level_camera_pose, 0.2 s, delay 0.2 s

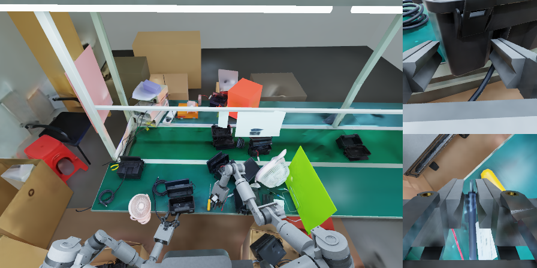R 83 1324 586, -21 96 -20, -73 -2 68, 12. L -190 1357 547, 23 32 92, 97 0 -25, 53. Camera 1389, 0 73 69, 100 0 0
R521831396479596480427498568012 L453839387523532592597500475053

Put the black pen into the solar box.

R519825395477595478427498569000 L453839387523532592597500475046
